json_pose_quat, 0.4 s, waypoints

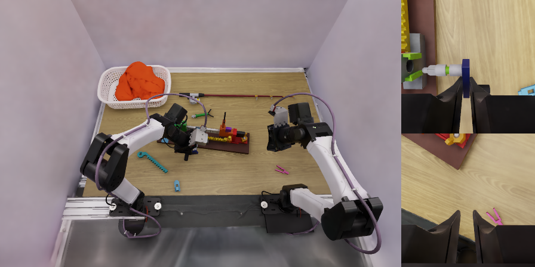R 204 -242 144, 40 32 -86, 38 -91 -16, 18. L 216 80 73, -12 -64 -76, -99 12 5, 10. Camera -183 49 938, 49 -1 -87, -1 -100 1
{"right": {"position": [0.204, -0.242, 0.144], "rotation": [0.126, -0.950, -0.168, -0.230], "gripper": 0.018}, "left": {"position": [0.216, 0.080, 0.073], "rotation": [0.277, 0.626, -0.697, 0.212], "gripper": 0.010}}

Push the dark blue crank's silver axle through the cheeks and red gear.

{"right": {"position": [0.204, -0.242, 0.145], "rotation": [0.123, -0.950, -0.168, -0.234]}, "left": {"position": [0.220, 0.074, 0.075], "rotation": [0.294, 0.595, -0.705, 0.251], "gripper": 0.000}}
